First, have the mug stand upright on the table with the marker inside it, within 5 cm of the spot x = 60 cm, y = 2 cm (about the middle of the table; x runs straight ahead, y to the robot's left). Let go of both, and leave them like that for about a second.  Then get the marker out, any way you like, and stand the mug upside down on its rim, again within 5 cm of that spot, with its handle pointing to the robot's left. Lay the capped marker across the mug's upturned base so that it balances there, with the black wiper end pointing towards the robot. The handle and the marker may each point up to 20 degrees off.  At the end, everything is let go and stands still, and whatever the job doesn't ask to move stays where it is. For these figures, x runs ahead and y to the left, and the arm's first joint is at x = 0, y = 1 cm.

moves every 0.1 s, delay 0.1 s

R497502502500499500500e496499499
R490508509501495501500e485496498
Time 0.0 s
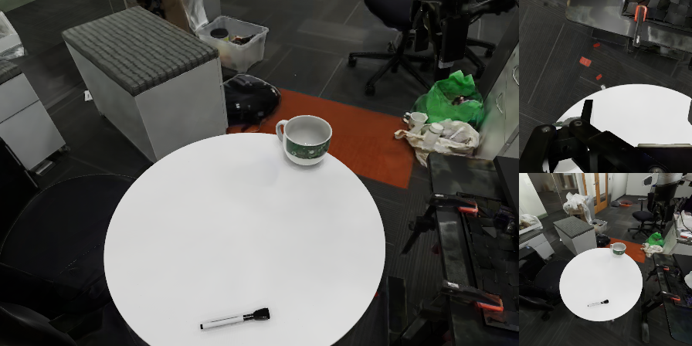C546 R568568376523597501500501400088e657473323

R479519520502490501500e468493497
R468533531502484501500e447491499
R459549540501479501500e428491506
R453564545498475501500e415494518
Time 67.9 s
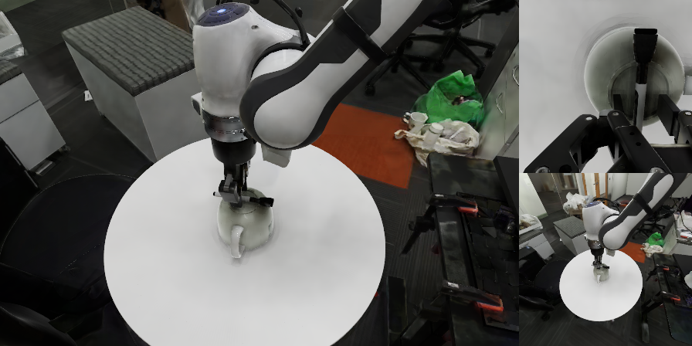C546 R487625356500600500479500402040e583492340

hold
hold
hold
hold
hold
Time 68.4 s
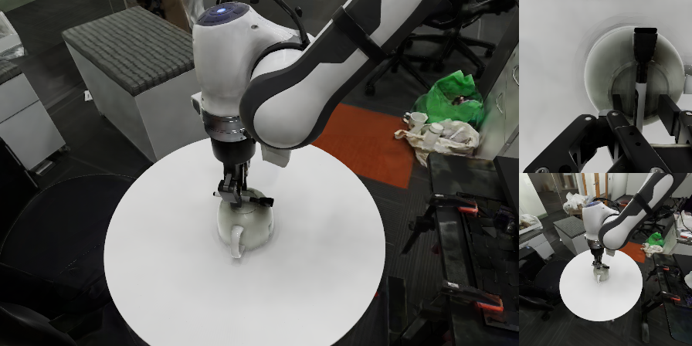C546 R487625356500600500479500402040e583492340

hold
hold
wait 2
R501478499500500500540
R501457499500500500540
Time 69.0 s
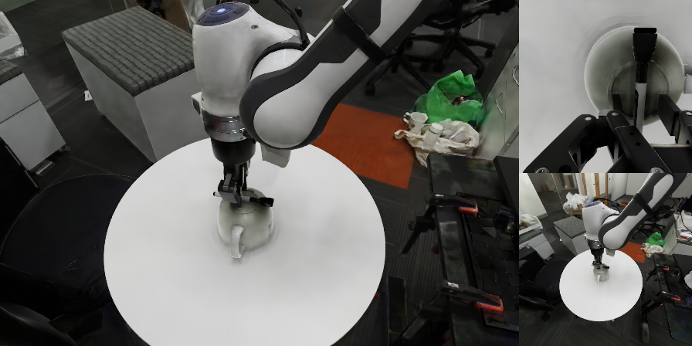C546 R487625356500600500478500402042e584492340

R502435499500500500540
R504419499500500499534
R506436498499500499525
R507460497499500499515
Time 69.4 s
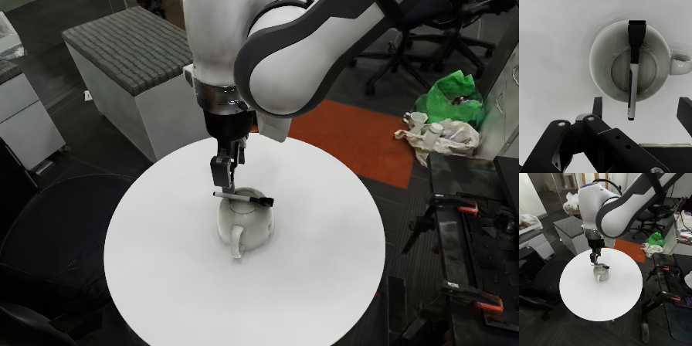C546 R485609357499600501478501402077e589487338

R507485495498500499506
R506500495497500498500
R506504495497500498500
R505504495497500498500
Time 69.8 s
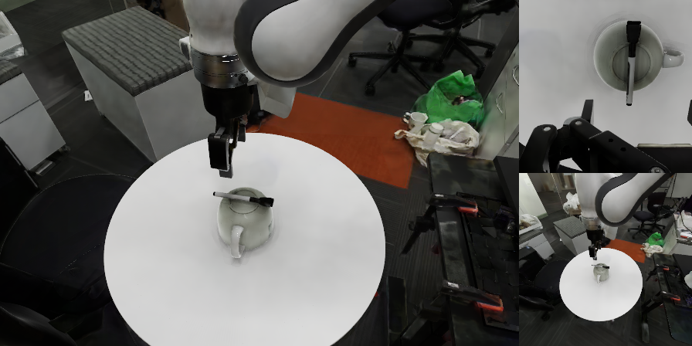C546 R486602357499600502478502402088e593484337

R503502495
R501501496
hold
hold
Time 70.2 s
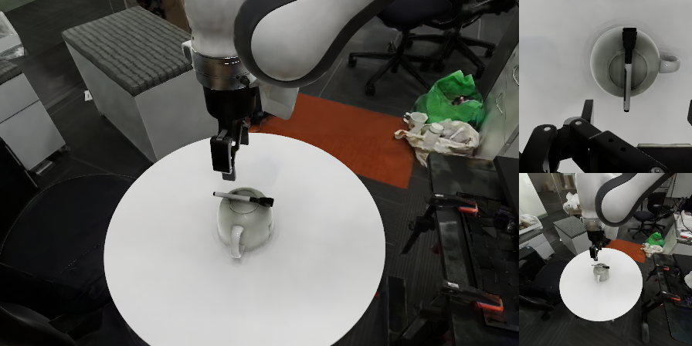C546 R487602356501600500478500403088e593484337

hold
hold
hold
hold
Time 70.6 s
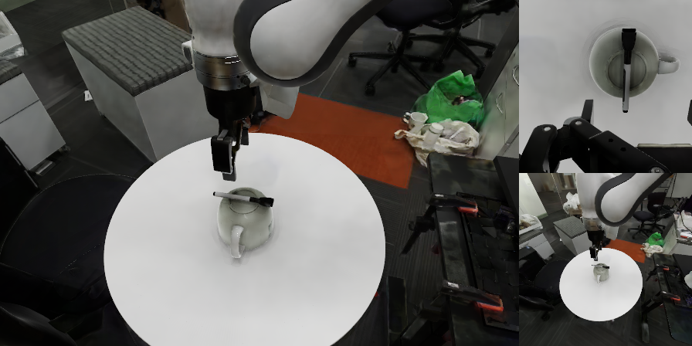C546 R488602356501600500478500402088e593484337

hold
hold
hold
hold
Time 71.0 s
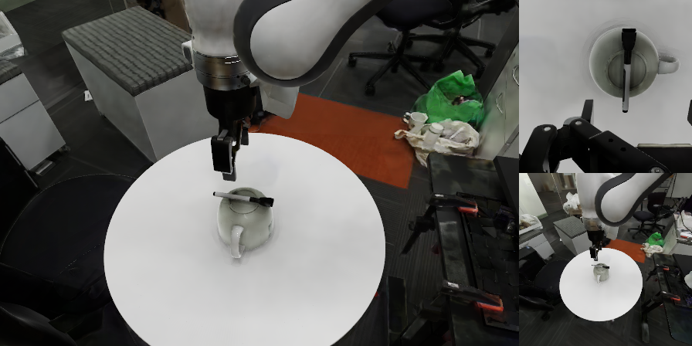C546 R487602356501600500479500402088e593484337

hold
hold
hold
hold
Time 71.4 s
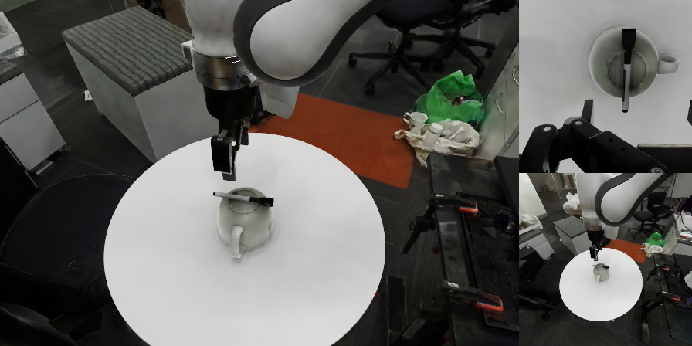C546 R487602356501600500479500402088e593484337

hold
hold
hold
hold
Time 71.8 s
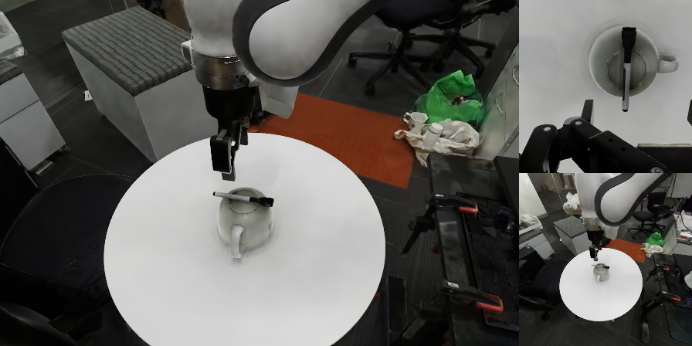C546 R487602356500600500479500402088e593484337

done
